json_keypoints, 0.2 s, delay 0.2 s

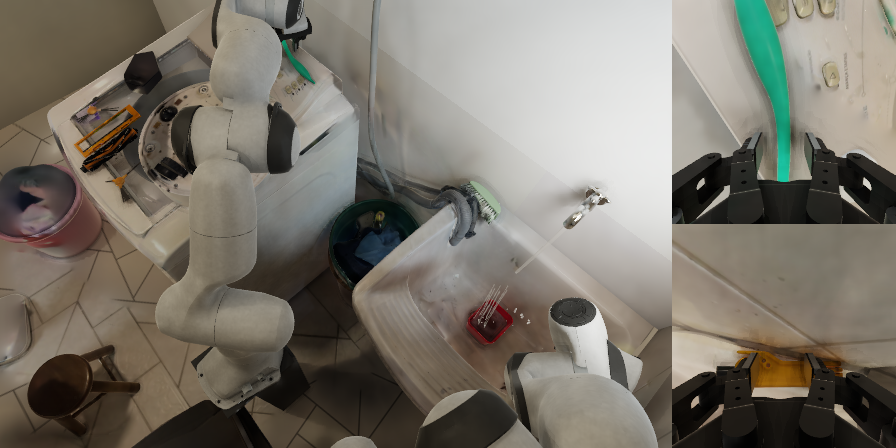R 502 -374 340, 13 -56 -82, -97 -23 0, 42. L 560 771 488, 7 23 -97, -94 34 1, 38. Camera 28 -81 1300, 30 35 -89, 76 -65 0
{"right": {"points": [485.7, -306.4, 438.2, 531.5, -366.5, 340.1, 471.5, -380.7, 340.1]}, "left": {"points": [551.6, 743.8, 604.4, 533.2, 781.2, 488.2, 587.7, 761.3, 487.6]}}

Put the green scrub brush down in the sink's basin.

{"right": {"points": [486.8, -303.4, 436.3, 532.6, -363.5, 338.1, 472.5, -377.8, 338.2]}, "left": {"points": [552.0, 748.0, 599.1, 552.6, 778.9, 482.7, 571.4, 772.2, 482.8]}}
